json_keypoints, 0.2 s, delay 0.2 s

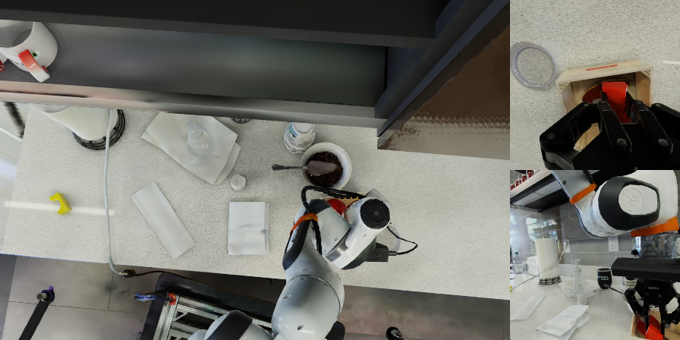R 410 -201 67, 0 0 -100, -24 97 0, 27. Camera 232 20 1462, 19 5 -98, 27 -96 0
{"arm": {"points": [409.7, -201.0, 186.6, 415.2, -223.8, 66.6, 403.9, -178.6, 66.5]}}

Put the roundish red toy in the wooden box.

{"arm": {"points": [406.2, -197.8, 172.9, 408.6, -207.9, 52.9, 403.9, -188.1, 52.8]}}
